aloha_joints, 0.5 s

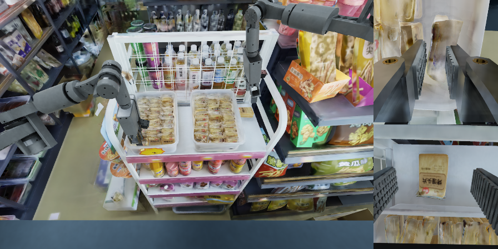R joints -6 74 14 -41 79 91 125, 630 -281 142, 1 -26 -97, -100 -5 0, 67. L joints 28 84 -42 -94 -61 107 5, 439 182 79, 0 0 -100, -100 -4 0, 17. Torso joints 372. Base. Head 0 52. Camera 56 -6 666, 62 0 -79, 0 -100 0
[0.496, 1.474, -0.725, -1.647, -1.061, 1.865, 0.091, 0.21, -0.103, 1.297, 0.252, -0.710, 1.383, 1.589, 2.179, 0.84, 0.372, 0.000, 0.000, 0.000, 0.000, 0.902]

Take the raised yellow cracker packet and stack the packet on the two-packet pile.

[0.426, 1.471, -0.779, -1.677, -1.146, 1.960, 0.044, 0.18, -0.094, 1.216, 0.271, -0.847, 1.447, 1.599, 2.241, 0.86, 0.372, 0.000, 0.000, 0.000, 0.000, 0.901]
